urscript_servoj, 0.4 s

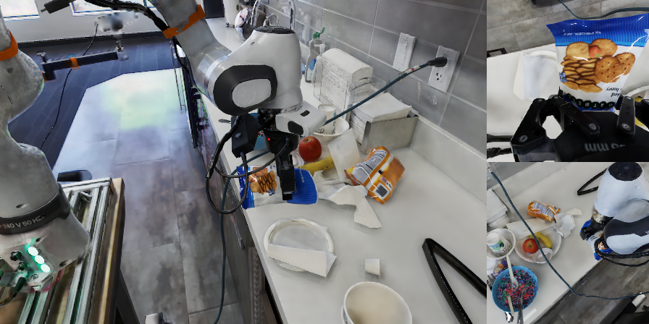R joints -14 14 14 -140 -13 159 21, 506 4 101, 9 -2 -100, 20 98 -1, 80. Camera 299 -532 564, 17 81 -56, 97 -23 -3
servoj([-0.2515, 0.2378, 0.2390, -2.4493, -0.2220, 2.7757, 0.3717])
rq_move(26)

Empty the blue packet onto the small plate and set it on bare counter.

servoj([-0.4483, 0.2082, 0.3210, -2.4965, -0.1508, 2.7737, -0.1897])
rq_move(142)
